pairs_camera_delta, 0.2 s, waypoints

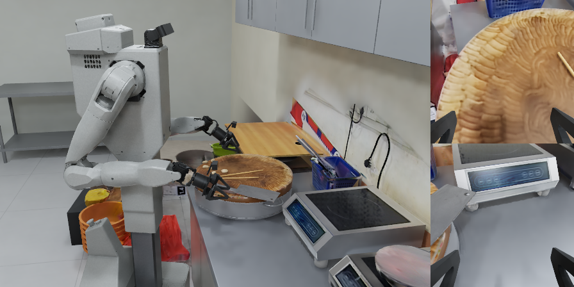R 46 199 1604, 92 38 3, -10 32 -94, 89. L 115 20 2062, 80 59 10, -10 30 -95, 89. Camera 935, 0 -94 -34

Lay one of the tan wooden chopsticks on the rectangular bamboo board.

L: position x=+1 y=+2 z=-3 rotation rx=+0.1 ry=+0.9 rz=+0.8
